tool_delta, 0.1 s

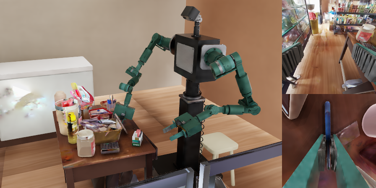R -163 929 1830, -29 94 -16, -96 -28 7, 8. L 151 700 1278, -89 35 -30, -33 -2 94, 80. Camera 948, 0 34 94, 100 0 0

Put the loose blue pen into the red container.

R501498497500500500494 L500500500500500500500
